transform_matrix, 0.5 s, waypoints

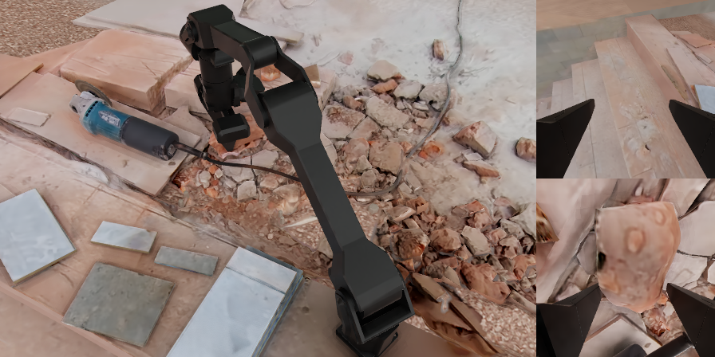R 474 -424 -20, -4 1 -100, -92 39 4, 71. L 357 311 282, 78 2 -63, 2 -100 -1, 86. Camera -123 -7 696, 48 -43 -77, -67 -74 0
right matrix: -0.387 -0.921 -0.042 0.474 -0.922 0.387 0.014 -0.424 0.003 0.044 -0.999 -0.020; gripper: 0.071
left matrix: 0.625 0.021 0.780 0.357 0.006 -1.000 0.022 0.311 0.780 -0.009 -0.625 0.282; gripper: 0.086

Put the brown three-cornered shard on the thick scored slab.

right matrix: -0.637 -0.763 0.108 0.465 -0.769 0.639 -0.023 -0.490 -0.052 -0.098 -0.994 0.056; gripper: 0.030
left matrix: 0.624 0.020 0.781 0.357 0.005 -1.000 0.022 0.311 0.782 -0.010 -0.624 0.282
